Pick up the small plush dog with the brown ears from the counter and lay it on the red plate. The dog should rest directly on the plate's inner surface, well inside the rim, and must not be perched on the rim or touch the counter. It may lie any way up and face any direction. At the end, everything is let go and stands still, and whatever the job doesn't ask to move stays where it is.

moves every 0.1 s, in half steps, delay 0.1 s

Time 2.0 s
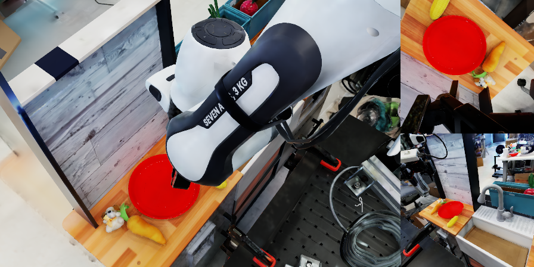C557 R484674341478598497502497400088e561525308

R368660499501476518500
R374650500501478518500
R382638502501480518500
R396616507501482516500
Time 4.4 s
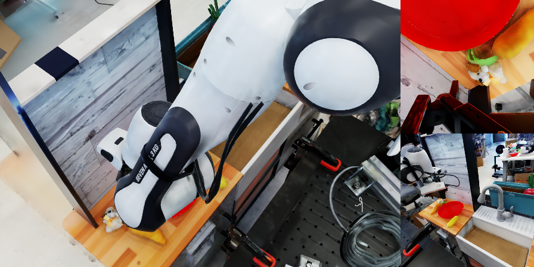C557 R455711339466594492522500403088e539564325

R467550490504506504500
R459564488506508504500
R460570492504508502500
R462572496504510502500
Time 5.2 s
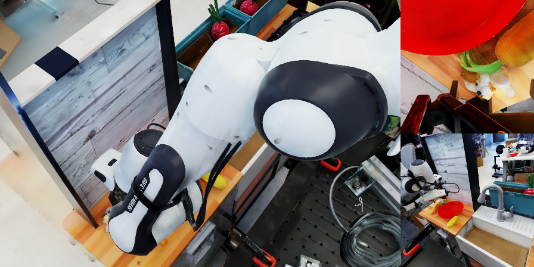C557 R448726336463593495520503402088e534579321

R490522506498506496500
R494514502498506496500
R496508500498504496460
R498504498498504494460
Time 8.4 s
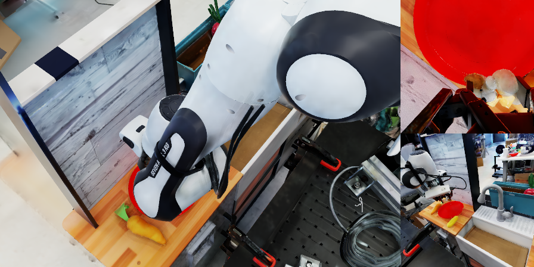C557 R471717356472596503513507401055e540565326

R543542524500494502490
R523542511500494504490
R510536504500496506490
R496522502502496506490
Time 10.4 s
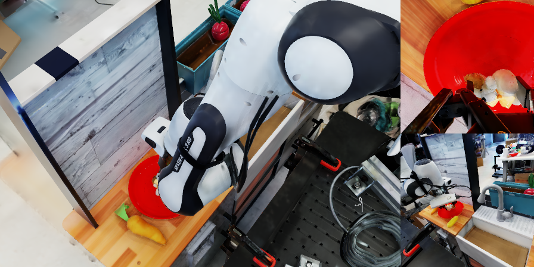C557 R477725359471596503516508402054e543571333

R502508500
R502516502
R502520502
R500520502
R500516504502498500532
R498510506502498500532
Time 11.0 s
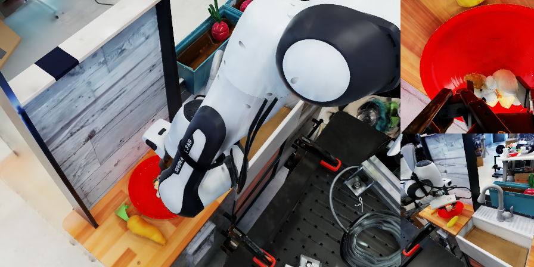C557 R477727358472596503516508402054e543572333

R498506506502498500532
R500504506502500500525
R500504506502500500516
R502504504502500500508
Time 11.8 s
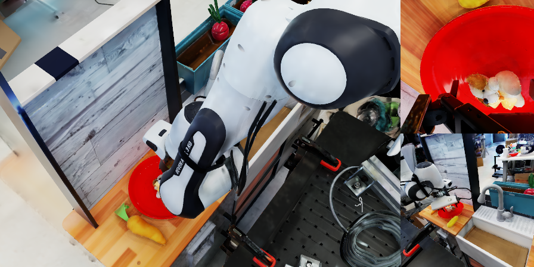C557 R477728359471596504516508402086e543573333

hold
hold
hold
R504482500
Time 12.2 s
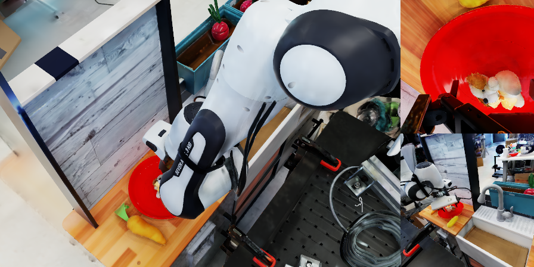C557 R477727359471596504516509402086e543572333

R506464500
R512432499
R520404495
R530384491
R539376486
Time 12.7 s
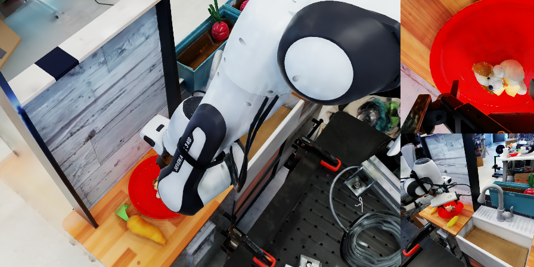C557 R475720361470595506516511402086e544567332

R543390484494500496500
R545408480492500494500
R541438476492500494500
R535462474492500494500
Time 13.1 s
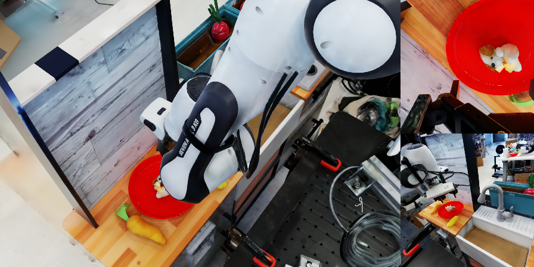C557 R477707362469595507516513402086e547556330

R529478475492500494500
R523486475490500495500
R519486479492500496500
R517486481492500496500
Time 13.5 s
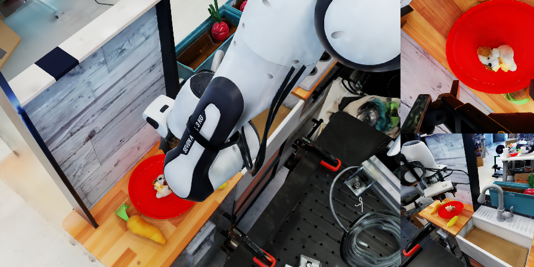C557 R479706361470595506516512402086e549553330

R515484485494500496500
R511486489
R506490494
R502496496
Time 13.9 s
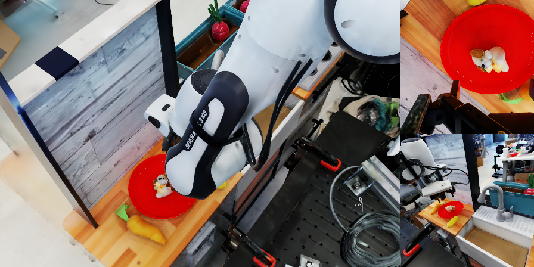C557 R481704359472596504517509402086e550551330

hold
R498506500
R498506502
R496506504
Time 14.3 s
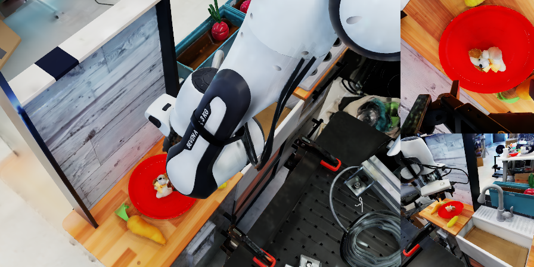C557 R481704358472596503517508402086e550550329

R496506504
R496506504
R496506504
R496506504
R496506504
R496504504
R496504504
R496502504
R496502504
R498500504
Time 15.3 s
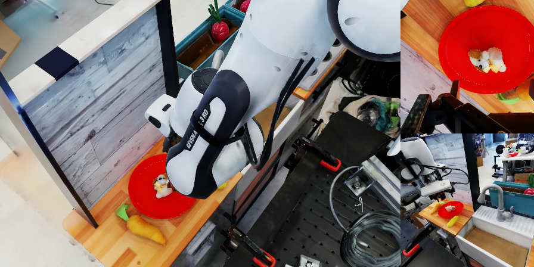C557 R481704358472596503517508402086e550551330

R498500502
hold
hold
hold
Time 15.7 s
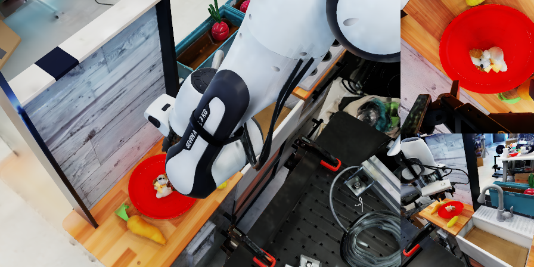C557 R481704359472596503517508402086e550551330

hold
hold
hold
hold
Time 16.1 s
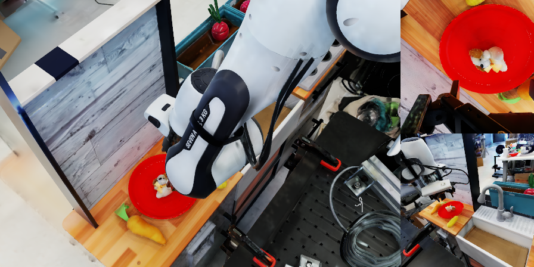C557 R481704359472596503517508402086e550551330

hold
hold
hold
hold
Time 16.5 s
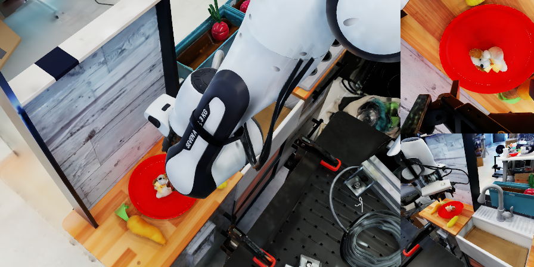C557 R481704359472596503517508402086e550551330

hold
hold
hold
hold
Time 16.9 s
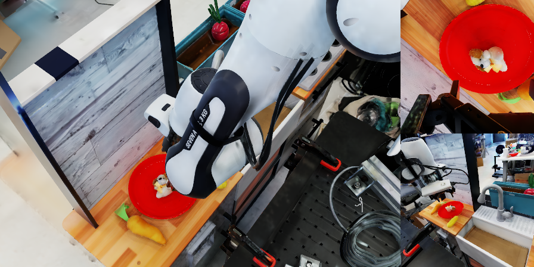C557 R481704359472596503517508402086e550551330

done
